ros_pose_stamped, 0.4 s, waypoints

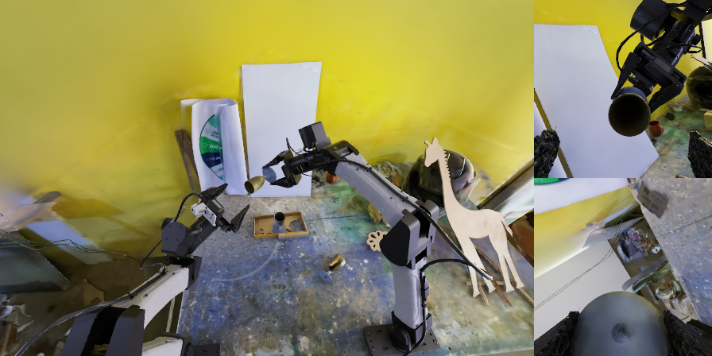R 436 27 295, 20 83 -52, -52 -36 -77, 59. L 341 138 310, 63 -74 24, -70 -67 -26, 93. Camera -59 71 810, 68 -5 -73, -9 -100 -2
right_pose: {position: {x: 0.4358, y: 0.0274, z: 0.2948}, orientation: {x: -0.824, y: 0.289, z: 0.048, w: 0.486}}
right_gripper: {position: 0.0589}
left_pose: {position: {x: 0.3406, y: 0.1375, z: 0.3096}, orientation: {x: 0.522, y: -0.332, z: 0.751, w: 0.233}}
left_gripper: {position: 0.0935}

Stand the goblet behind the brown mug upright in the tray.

right_pose: {position: {x: 0.4264, y: 0.0452, z: 0.2997}, orientation: {x: -0.806, y: 0.293, z: 0.092, w: 0.507}}
right_gripper: {position: 0.0525}
left_pose: {position: {x: 0.3406, y: 0.1375, z: 0.3096}, orientation: {x: 0.521, y: -0.332, z: 0.751, w: 0.233}}
left_gripper: {position: 0.0940}
